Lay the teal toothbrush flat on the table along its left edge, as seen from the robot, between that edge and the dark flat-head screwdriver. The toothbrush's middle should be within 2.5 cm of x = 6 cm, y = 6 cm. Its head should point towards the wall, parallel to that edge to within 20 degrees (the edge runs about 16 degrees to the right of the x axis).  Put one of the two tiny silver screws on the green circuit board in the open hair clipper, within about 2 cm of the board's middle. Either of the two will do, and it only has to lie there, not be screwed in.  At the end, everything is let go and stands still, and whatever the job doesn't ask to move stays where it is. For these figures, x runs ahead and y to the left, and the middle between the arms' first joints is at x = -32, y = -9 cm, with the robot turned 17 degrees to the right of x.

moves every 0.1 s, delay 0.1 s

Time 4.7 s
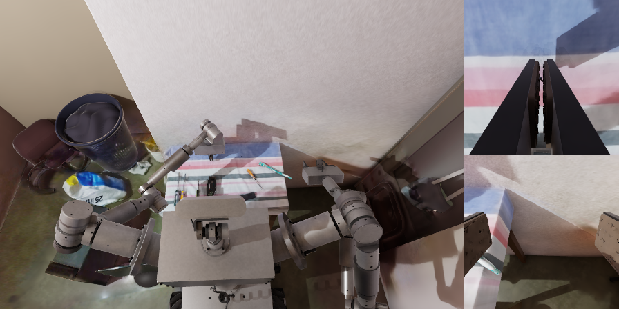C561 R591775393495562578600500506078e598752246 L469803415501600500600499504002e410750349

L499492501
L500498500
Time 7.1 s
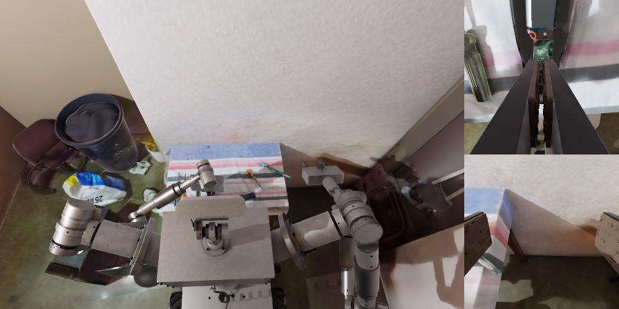C561 R591775393495562578600500506078e598752246 L470802363500600499600500494002e399766324

L500505500500500500514e491498510
L499502501500501500509
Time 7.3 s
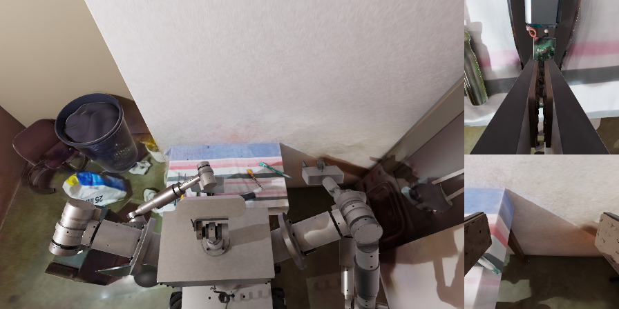C561 R591775393495562578600500506078e598752246 L469803363500600499600500495009e397766325

hold
hold
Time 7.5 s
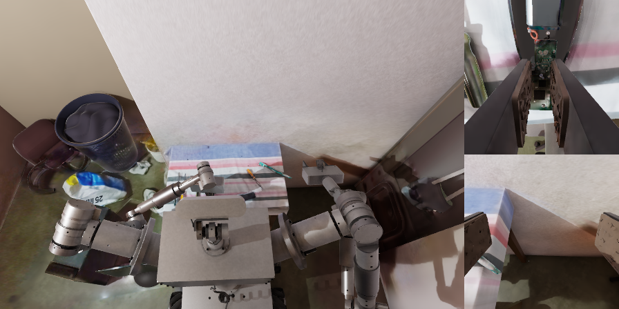C561 R591775393495562578600500506078e598752246 L469803363500600499600500495012e397766326

hold
hold
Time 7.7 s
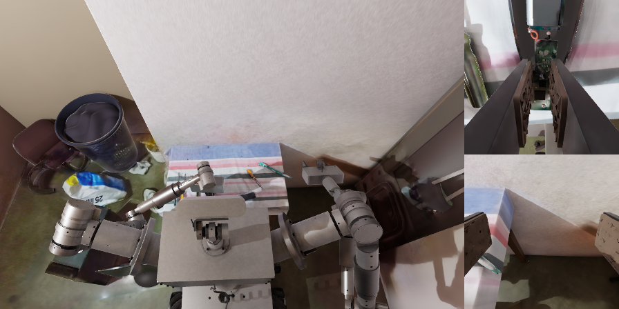C561 R591775393495562578600500506078e598753246 L469803363500600499600500495012e397766326

R492503502499499500494 L500492500
R484505504498498499494 L500483500
R479506506495494497491 L494472501
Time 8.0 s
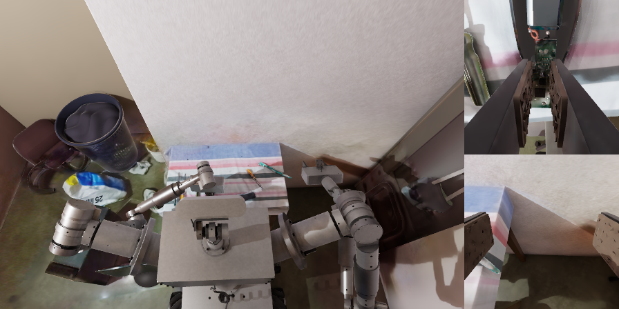C561 R588776394495563577600499508073e598754248 L469800363500600499600500494012e398765327

R476507507493490496492 L488463501
R475506508491486495489 L468468501e484498509
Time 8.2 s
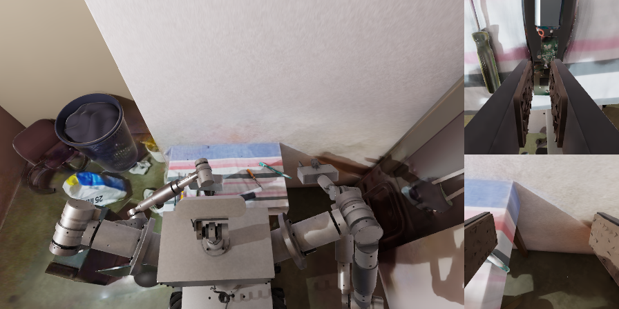C561 R583778394492568573599497514067e599758255 L467793363500600499600500494012e397765329

R475507507488484494491 L450476501501500500500e468502503
R476506508487481492489 L437486503502499500513
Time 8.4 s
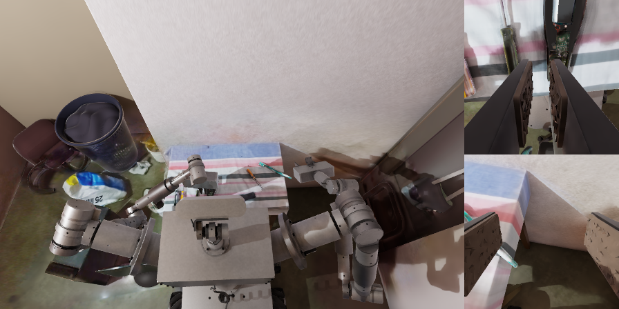C561 R578780395487575565596494526059e604763266 L457787363500600500600500494012e392765329

R475505508486480491491 L435491502503498500513
R475505508485479492489 L433494501504497500515
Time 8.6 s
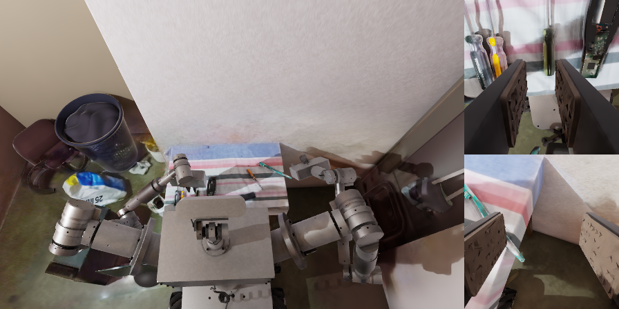C561 R573782396484582554591491541052e608767282 L444785363501600502600499495024e382766326

R475505509485478492492 L433494501505498500511
R476505509485479491489 L432494501505498501513
